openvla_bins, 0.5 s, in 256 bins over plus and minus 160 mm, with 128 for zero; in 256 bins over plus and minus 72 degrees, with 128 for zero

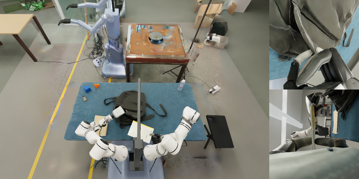R 134 414 1243, -93 -36 10, -11 53 84, 3, tips 7 104 110, -4 115 134, -16 83 83, -30 82 72, -46 85 63. L -110 237 1390, 54 37 76, 74 -64 -21, 6, tips 14 95 113, 38 111 138, 36 81 84, 45 81 67, 59 83 57. Camera 1399, 0 -57 -82

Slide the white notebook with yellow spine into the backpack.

128 127 128 128 128 128 0 128 128 128 128 128 128 128 128 128 128 128 128 128 128 128 134 72 103 94 122 131 0 128 128 128 128 128 128 128 128 128 128 128 128 128 128 128
